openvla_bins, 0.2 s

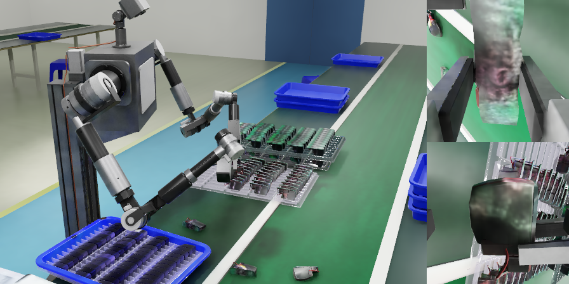R 47 103 1777, 6 42 91, 8 -91 41, 70. L 81 95 1817, 0 91 -41, 7 41 91, 23. Camera 873, 0 -94 -34

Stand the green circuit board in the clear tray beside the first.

111 134 105 105 136 144 219 127 118 145 131 118 133 35
